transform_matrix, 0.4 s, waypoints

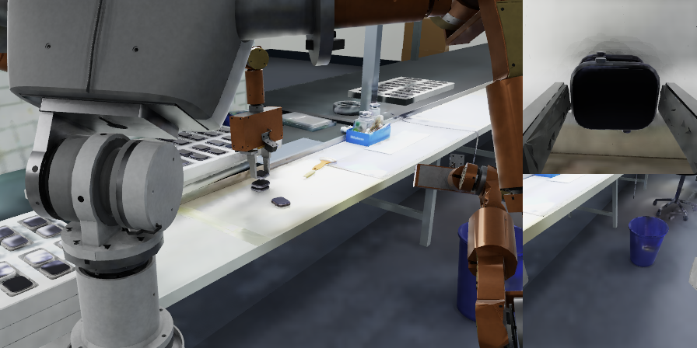R 420 -459 100, 93 -1 -37, -2 -100 -4, 84. L 519 -12 54, -6 -8 -100, -92 39 2, 45. Camera -713 -335 500, 91 24 -34, 25 -97 0
right matrix: 0.366 -0.022 0.930 0.420 -0.041 -0.999 -0.008 -0.459 0.930 -0.036 -0.366 0.100; gripper: 0.084
left matrix: -0.386 -0.921 -0.055 0.519 -0.918 0.389 -0.081 -0.012 0.096 0.019 -0.995 0.054; gripper: 0.045

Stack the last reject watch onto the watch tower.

right matrix: 0.366 -0.023 0.930 0.420 -0.043 -0.999 -0.008 -0.459 0.930 -0.038 -0.367 0.100
left matrix: -0.387 -0.920 -0.051 0.518 -0.916 0.391 -0.087 -0.013 0.100 0.013 -0.995 0.047; gripper: 0.034
